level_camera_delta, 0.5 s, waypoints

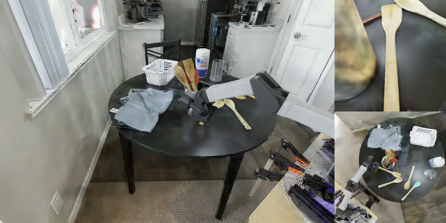R 193 585 774, 37 64 67, 82 11 -56, 54. Camera 601, 1 56 83, 100 -1 0

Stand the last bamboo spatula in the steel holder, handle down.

R500498494499500500446
